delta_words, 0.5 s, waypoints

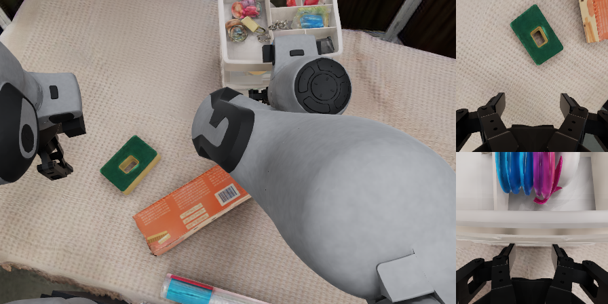R 101 729 375, -3 90 43, 100 0 8, 47. L -293 692 250, 0 100 0, 26 0 -96, 71. Camera 843, 0 94 33, 100 0 0

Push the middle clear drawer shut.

R right 2 up 32 near 31 tipaway 1 L right 0 tipaway 0 close 1
